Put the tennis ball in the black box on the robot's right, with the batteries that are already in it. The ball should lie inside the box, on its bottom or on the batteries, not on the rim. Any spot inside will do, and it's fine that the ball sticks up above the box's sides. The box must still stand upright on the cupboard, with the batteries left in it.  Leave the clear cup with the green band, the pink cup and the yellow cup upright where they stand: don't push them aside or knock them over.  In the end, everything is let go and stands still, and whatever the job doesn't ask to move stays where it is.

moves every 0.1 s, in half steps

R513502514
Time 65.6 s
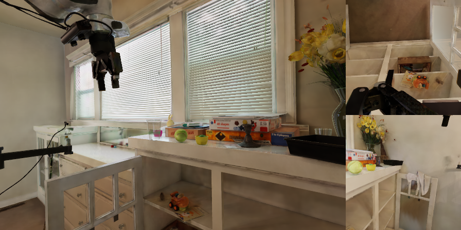C501 R448480396507599510426498568088e376412291

R526506530502498499500
R549510554503496496500
R568512576505496496500
R590518599504494494500
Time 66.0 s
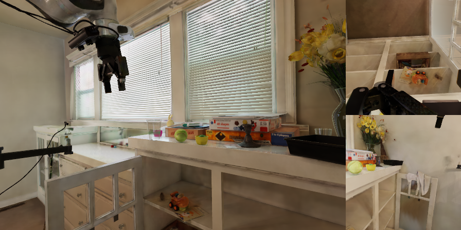C501 R453482402508599512426498567088e380410295

R609522614504492494500
R618526625504490494500
R624528631504490494500
R623530634504490494500
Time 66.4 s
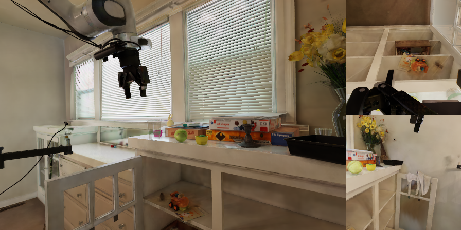C501 R468486419511598516424498565088e393408309

R624530636504490494500
R621534635505490493500
R621536635505490491500
R621540635505490491500
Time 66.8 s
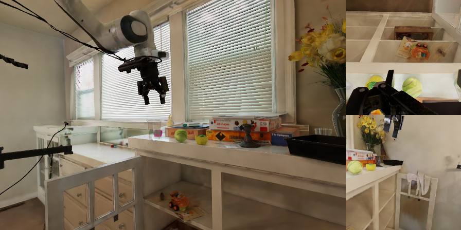C501 R483492436513597519422499562088e409412325

R618544634505490493500
R614550629507490492500
R609558625507490492500
R594560606504492494500
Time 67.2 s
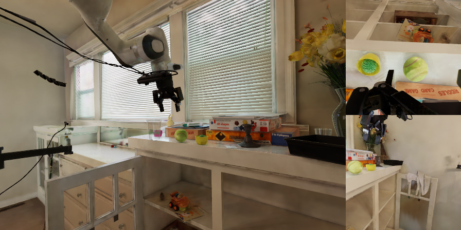C501 R498500453516596522420499560088e422420338

R578560591503494496500
R556548569
R541538551
R527520533
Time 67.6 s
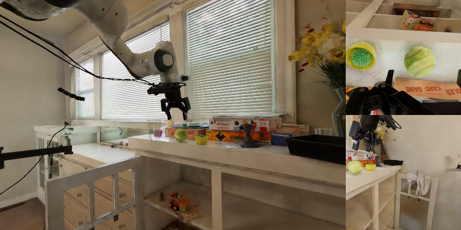C501 R505509461515596523419498559088e430428347

R519504520500496496500
R513494514500496496500
R511492508500496496500
R509494505
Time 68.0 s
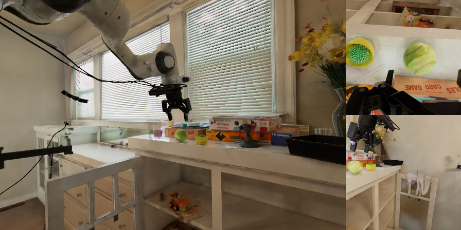C501 R506510463515596524419498559088e431430348

R508496503
R508498503
R505500502
R504502500
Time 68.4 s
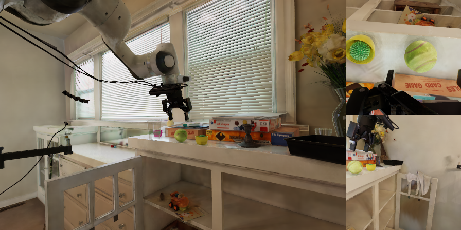C501 R506509464516596524418499558088e431430348

R503502501
hold
hold
hold
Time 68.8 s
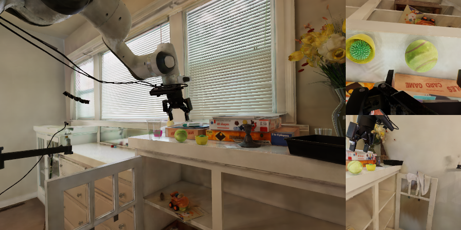C501 R507510464516596524418500557088e432431349

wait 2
R498514501
R496530506
R499554512
R502572519
R509582522
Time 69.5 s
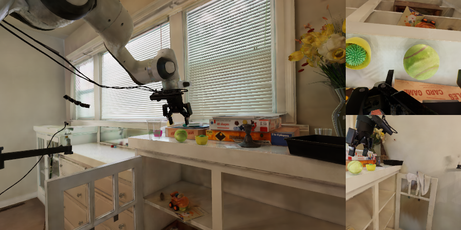C501 R507515465516596523418500557088e433433350

R511584523
R512572521
R512558521
R511540519
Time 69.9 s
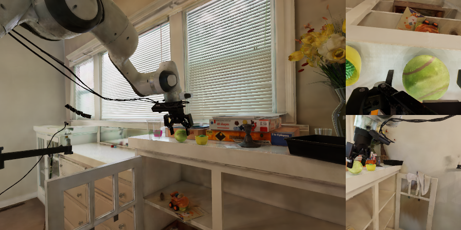C501 R508528467515596523417500556088e436438354

R510526515504504498500
R508512512504506498500
R504502509504506498500
R503498507502506499500
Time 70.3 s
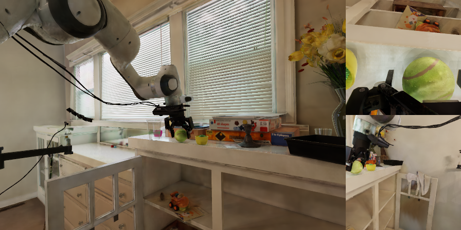C501 R508531468516596523417500556088e436440355

R503496505
R502498504
hold
hold
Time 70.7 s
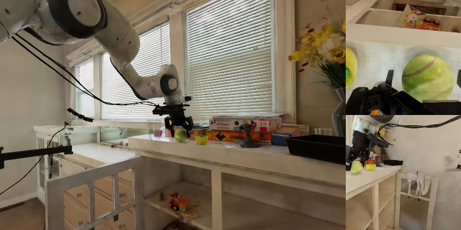C501 R509531469516596523418500557088e436440356

hold
hold
hold
hold
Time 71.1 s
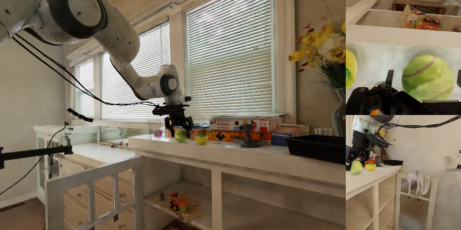C501 R509531469516596523419500558088e436440356

R501502502502500499460
R501502502502500499460
R500504500500498500460
R499502498500498500460
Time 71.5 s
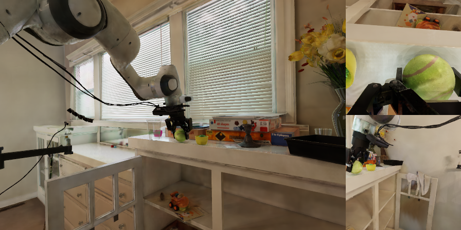C501 R509531469517596524419500558066e436440356

R499502498500500500460
R499502498500500500460
R499502498500500500460
R499502498500500500460
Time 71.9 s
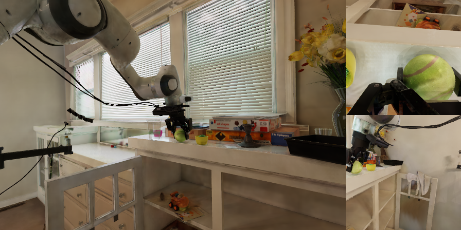C501 R509531469517596524419500558065e436440356

R498482492
R495462485
R500430469
R505402451
R529388417499508498490
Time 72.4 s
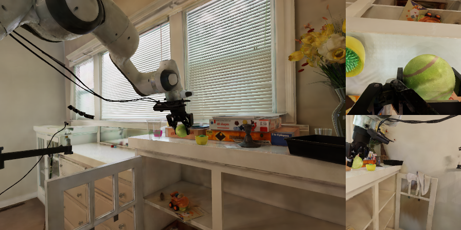C501 R512523468519595525419501559065e436437353

R546386389499518498490
R570408368501526497490
R581428361503534496490
R587452362505538496490
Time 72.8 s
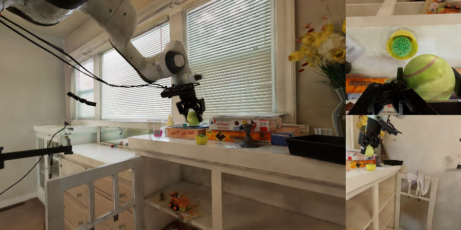C501 R526509452527594523428504569065e434430346

R593468371506540495490
R596480378507540492490
R601486382509540491490
R607490386508540489490
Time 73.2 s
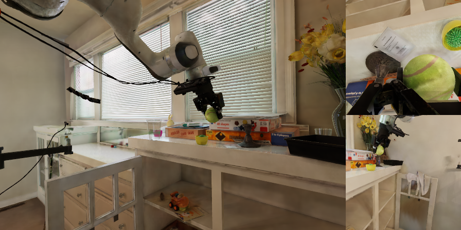C501 R542506436535592520443505582065e435428341

R610490387508540489490
R611494390508540489490
R615498393507540488490
R621504397507540488490
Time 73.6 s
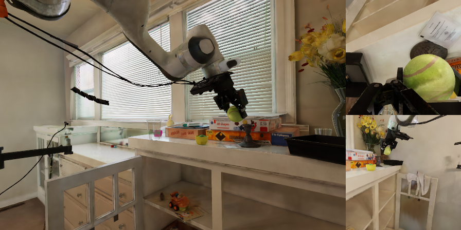C501 R563505415546588513464505593065e439429338

R626506403507540488490
R632506405507540488490
R637506407507540488490
R636506410507538488490
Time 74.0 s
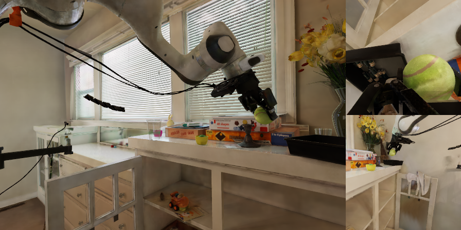C501 R581506398553585505485503599065e445434338

R633504413507536488490
R617504425508528489490
R603502437507522492490
R579502457505512496490
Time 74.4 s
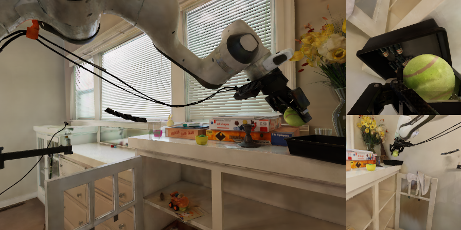C501 R596507386558582499498502600065e452441338

R561500470504506498490
R537500489
R519500498
R506500504504500505490
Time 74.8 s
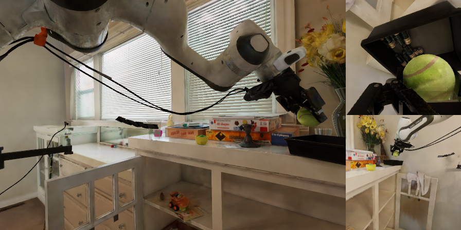C501 R604507382561579498501502600065e456446337

R502500504505500506490
R499500503505500506490
R498502501503500507490
R498502501503500505490
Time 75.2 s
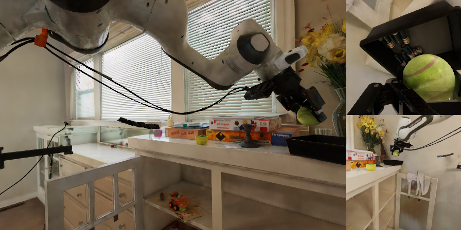C501 R604506382560580498502501600065e456446337

hold
hold
hold
hold
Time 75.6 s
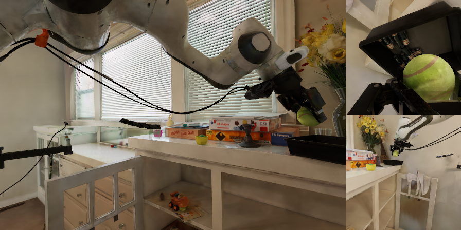C501 R604507382559581499502500600065e457447337

hold
hold
R516508501
R531516505
R551536509
